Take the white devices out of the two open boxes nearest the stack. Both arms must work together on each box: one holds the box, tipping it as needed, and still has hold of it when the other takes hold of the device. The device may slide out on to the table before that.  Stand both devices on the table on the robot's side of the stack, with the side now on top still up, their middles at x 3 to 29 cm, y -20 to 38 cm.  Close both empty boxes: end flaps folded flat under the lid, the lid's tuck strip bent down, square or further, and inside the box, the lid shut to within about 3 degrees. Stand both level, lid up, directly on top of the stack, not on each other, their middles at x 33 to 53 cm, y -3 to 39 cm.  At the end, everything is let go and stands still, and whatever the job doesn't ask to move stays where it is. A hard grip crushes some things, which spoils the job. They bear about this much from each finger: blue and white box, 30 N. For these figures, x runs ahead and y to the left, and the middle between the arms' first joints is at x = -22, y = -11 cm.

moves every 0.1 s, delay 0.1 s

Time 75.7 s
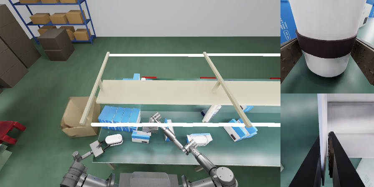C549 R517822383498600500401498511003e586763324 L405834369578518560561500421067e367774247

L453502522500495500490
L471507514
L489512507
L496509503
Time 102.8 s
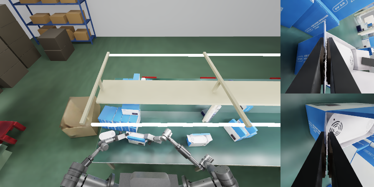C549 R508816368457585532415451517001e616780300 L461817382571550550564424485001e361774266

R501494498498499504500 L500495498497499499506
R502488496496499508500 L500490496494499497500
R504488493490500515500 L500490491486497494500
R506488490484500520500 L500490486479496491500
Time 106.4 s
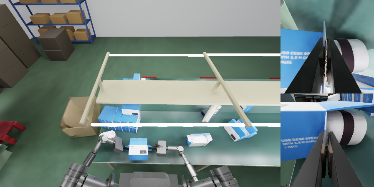C549 R515826349405527514522531592001e610785253 L463831348575566490482534592001e376781271

R500504482510500500500 L499505481511501500500
R501504482509500500500 L499505481509501500500
R501503482506500500500 L499504482506500500500
R500503482503500500500 L500502483504501500500
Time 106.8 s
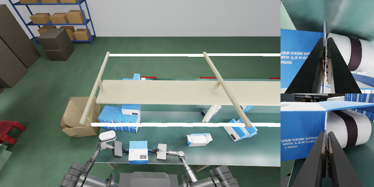C549 R515828341405525517522517596001e608784244 L463833341575566500483520596001e375779256

R500501488 L500501487503501500500
R501501493501500500500 L499501492
R501501496 L499501496
hold
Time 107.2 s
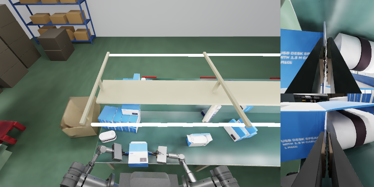C549 R515828337405524518522515596001e608782239 L462833336575566501483518597001e375778250

hold
hold
R500495499502500499500 L500494500502501501500
R500488499503500499500 L500488499503501501500
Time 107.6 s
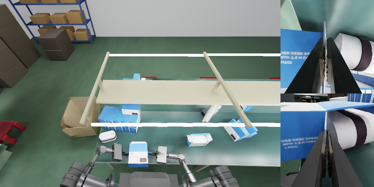C549 R515827337405524518522514596001e608782238 L463832336575566502483517597001e375778249

R500474498507500500500 L500474499507500500500
R500462497511500500500 L500462499511500500500
R502457503520497499500 L501457506520504500500
R503455508528494498500 L503455514529507501500
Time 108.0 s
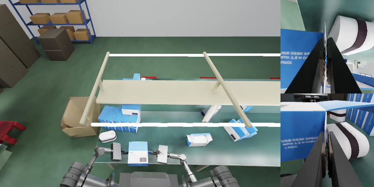C549 R515815336405522521522500598001e609781235 L463820337575565511484502599001e374776245

R504461517531489497500 L504461524532511502500
R505469524532485495500 L504468531532516503500
R504475529532484491500 L505474536531517507500
R503479531531484488500 L505478538531516510500
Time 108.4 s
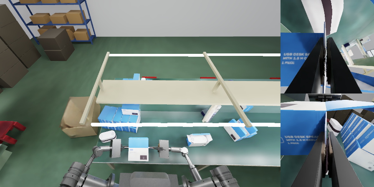C549 R516799344403521514503454589001e616783247 L464804348577558525504456590001e370774246

R503483532531484485500 L506480539531516511500
R503484534531484483500 L506481540531516512500
R503490533530486481500 L507485539531514514500
R503495533529489480500 L507490538531512515500
